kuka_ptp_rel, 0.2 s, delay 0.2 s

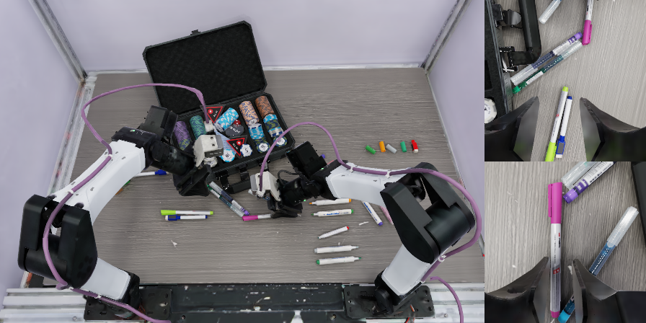R joints 34 97 47 -14 -38 -52, 228 -47 27, -6 70 -71, 100 10 1, 24. L joints -18 86 62 -45 41 48, 261 121 128, 4 -71 -70, -97 -21 16, 41. Camera -159 8 951, 50 2 -86, -1 -100 -3

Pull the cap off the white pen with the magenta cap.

R: PTP_REL {A1 0.10, A2 -0.05, A3 0.08, A4 0.01, A5 0.04, A6 0.12}
R: GRIP(25.3)
L: GRIP(41.6)
